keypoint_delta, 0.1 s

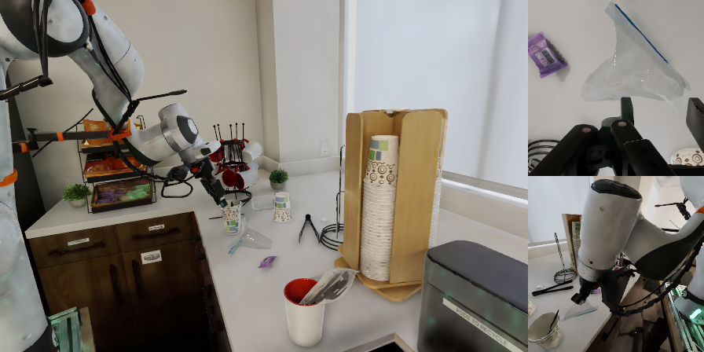R -163 319 893, 37 93 6, -49 13 86, 44. Camera 501, -1 25 97, 100 5 0

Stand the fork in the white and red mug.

R522489505459520534472492531
